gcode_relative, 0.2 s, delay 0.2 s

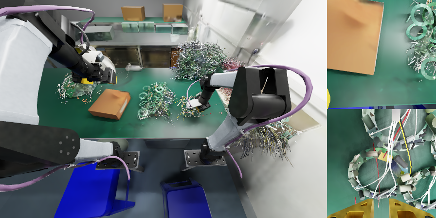R 290 -258 47, 2 -1 -100, 96 29 1, 9. L 271 264 297, 44 -3 -90, -4 -100 1, 93. Camera -85 -1 552, 61 -2 -80, -3 -100 1

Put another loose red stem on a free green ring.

T1 G91 G1 X-0.4 Y0.2 Z0.9 A-0.1 B-0.3 C0.2 S10.0
